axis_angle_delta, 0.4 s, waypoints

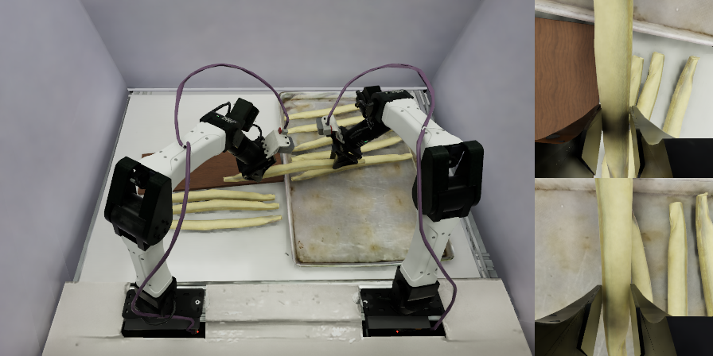R 373 -157 116, -9 66 -75, 100 9 -4, 28. L 337 61 110, 7 -54 -84, -97 -24 7, 27. Camera -109 45 859, 50 -1 -87, -1 -100 1

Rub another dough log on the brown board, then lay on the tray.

right position: 0.7 -7.5 -0.3; rotation: -0.95 -0.18 0.24 5.4; gripper: 2.1
left position: 0.8 -7.2 1.5; rotation: 0.24 -0.85 0.47 3.2; gripper: 2.0
